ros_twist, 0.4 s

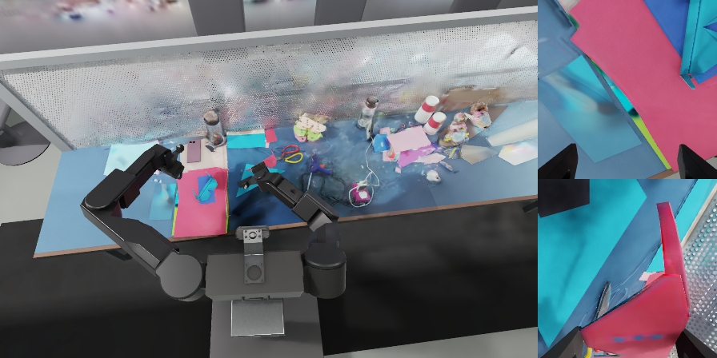R 558 -19 96, 77 7 -64, 55 43 71, 57. L 501 374 184, 0 0 -100, -50 -87 0, 64. Camera -165 -48 1314, 48 0 -88, -4 -100 -2

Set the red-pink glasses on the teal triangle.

right_twist: {linear: {x: -0.027, y: 0.085, z: -0.053}, angular: {x: 0.00, y: 0.01, z: 0.04}}
right_gripper: {position: 0.057}
left_twist: {linear: {x: 0.000, y: 0.000, z: 0.000}, angular: {x: 0.00, y: 0.00, z: 0.00}}
left_gripper: {position: 0.064}
